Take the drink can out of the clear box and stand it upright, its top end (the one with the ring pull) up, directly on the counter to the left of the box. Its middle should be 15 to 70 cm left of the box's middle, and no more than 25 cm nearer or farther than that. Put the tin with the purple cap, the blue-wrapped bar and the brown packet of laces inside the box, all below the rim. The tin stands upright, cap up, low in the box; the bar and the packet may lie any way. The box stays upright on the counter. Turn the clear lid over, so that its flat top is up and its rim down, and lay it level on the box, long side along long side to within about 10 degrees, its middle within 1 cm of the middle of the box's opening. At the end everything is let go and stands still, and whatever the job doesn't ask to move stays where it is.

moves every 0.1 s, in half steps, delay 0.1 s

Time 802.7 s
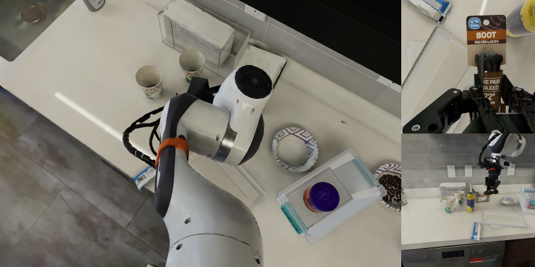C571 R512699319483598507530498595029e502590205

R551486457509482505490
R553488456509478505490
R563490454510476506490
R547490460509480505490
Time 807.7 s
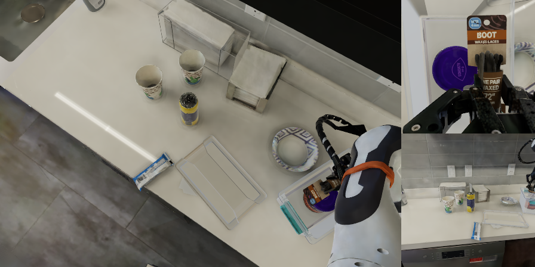C571 R592702286473596509456479587028e523595207

R494550498501502468490
R483572489500502477490
R480564486499504485490
R486560482500504489490
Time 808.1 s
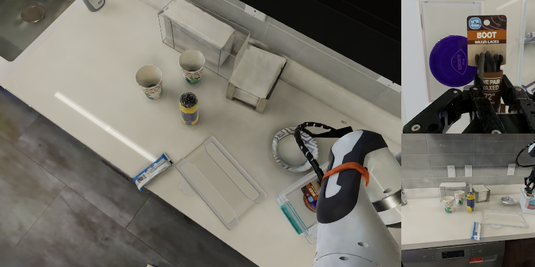C571 R592710287484598511453483587028e522595208

R493558484499504491490
R494548489500502494490
R494542493
R493526495
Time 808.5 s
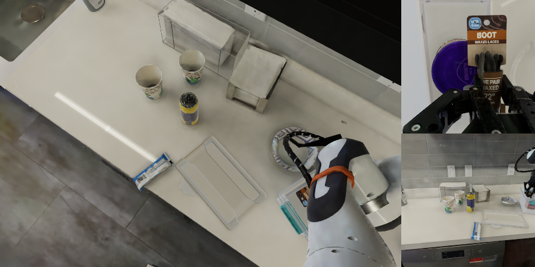C571 R592718286487599510454485587028e522596209

R494514498
R495506496
R495502496
R495502496501500496514
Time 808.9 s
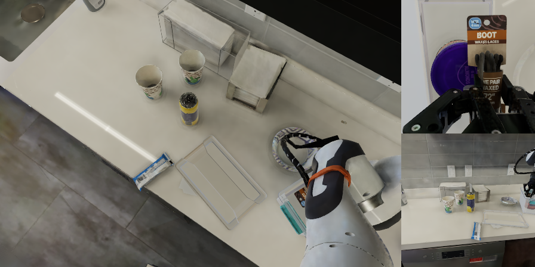C571 R592719286487599510454485588028e522597210

R495502496501500496513
R495502496501500496513
R493500495501500498506
R493498497
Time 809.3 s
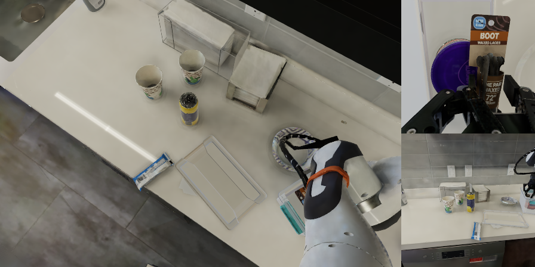C571 R592720286488599510454486588041e522597210

R493494497
R494492498
R499494497
R501496498
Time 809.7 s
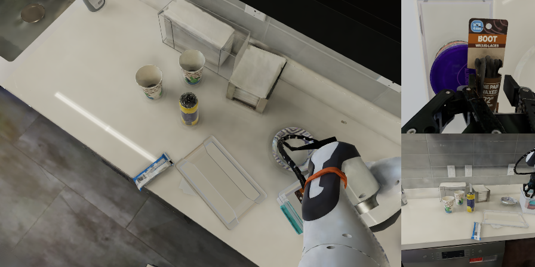C571 R591719286488599511454485587041e522596209

hold
hold
R500458496
R496412494
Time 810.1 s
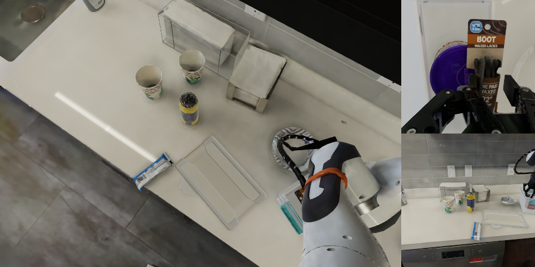C571 R591719286488599511454485587041e521595207

R458390499498498499500
R421384504496498499500
R397412505496498499505
R388446502494498500505
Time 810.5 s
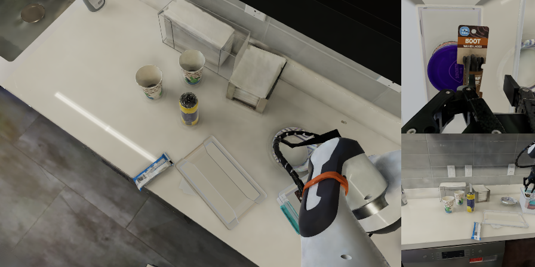C571 R584703288490599511451485586043e517591201

R389472498494498500500
R423488494494500500500
R427492495
R427492500494500498500
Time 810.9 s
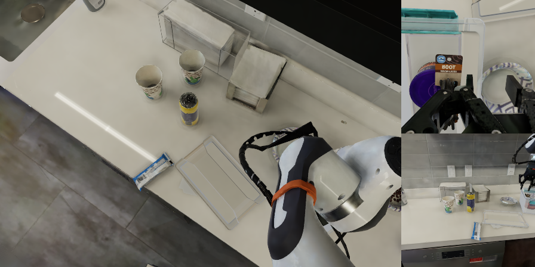C571 R569700288489599509449487585046e511587193

R415492504
R434492505
R431496506498500495500
R429500507
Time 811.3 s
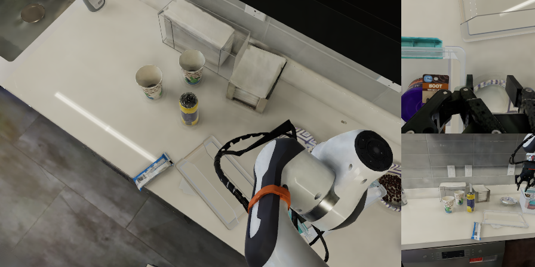C571 R558699289489599507447488584046e509586190

R418504507498500495500
R435502507
R433506506498500495505
R433510508498500493505
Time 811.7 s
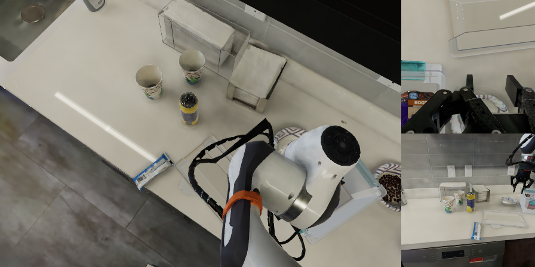C571 R546700290490599506445490583048e507585188

R421514510498500493500
R439510509
R434510509
R433510508500502496500
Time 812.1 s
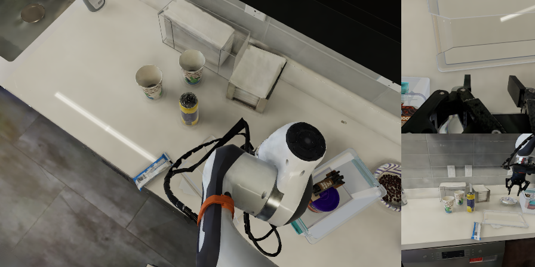C571 R535703292492600505443491582052e505585187

R421514510500500496500
R439510509
R436510510498500495500
R434512511
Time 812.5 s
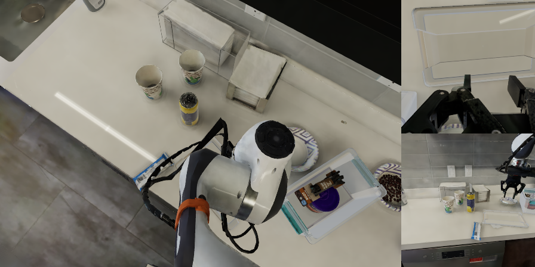C571 R525705293493600505442492581052e503585187

R422514513498500495500
R439512513
R435514513498502495505
R434516515498502495505
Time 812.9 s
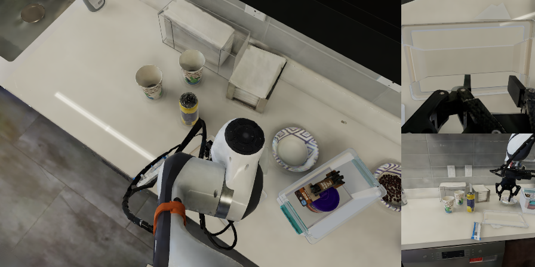C571 R512707294494600504440493580053e501585187

R423520517
R440518517500500496500
R435522518
R432524521498500495500
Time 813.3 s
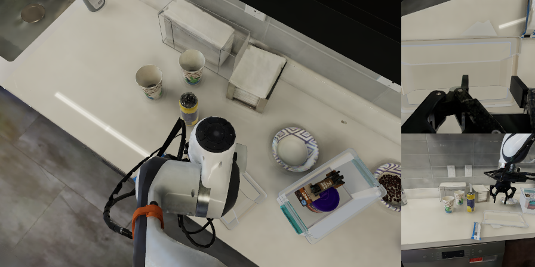C571 R501708295495600504439494579057e499585188

R420526523496500494500
R438522521
R434522526
R431520529497502497500
